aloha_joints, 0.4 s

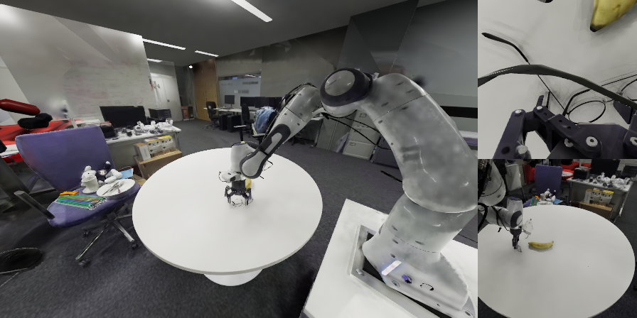R joints -21 46 31 -110 -25 145 -102, 580 130 5, -9 13 -99, -82 -57 0, 87. Camera 168 542 571, 63 -64 -44, -72 -70 0
[-0.367, 0.807, 0.543, -1.920, -0.439, 2.533, -1.778, 1.00]

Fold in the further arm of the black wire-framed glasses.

[-0.366, 0.820, 0.542, -1.900, -0.417, 2.512, -1.806, 1.00]
